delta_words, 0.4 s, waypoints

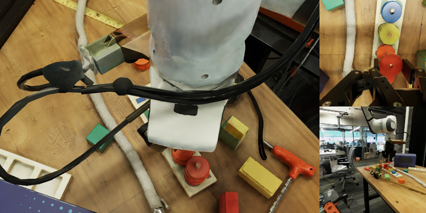R 45 468 199, 2 100 2, 82 -3 57, 36. Camera 560, 2 88 47, 100 -2 0

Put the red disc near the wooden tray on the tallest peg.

R right 16 down 3 near 28 tipnear 1 cw 4 tipleft 1 close 18
